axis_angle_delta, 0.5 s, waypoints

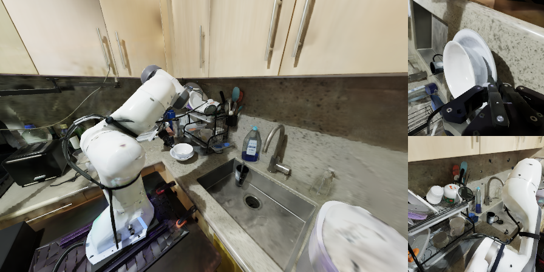R 375 336 79, 21 -67 -71, -21 68 -71, 7. Camera -9 -413 561, 62 66 -42, 73 -68 1

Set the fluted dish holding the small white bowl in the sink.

position: 4.4 -18.6 0.7; rotation: -0.04 0.03 -1.00 11.5; gripper: 0.0
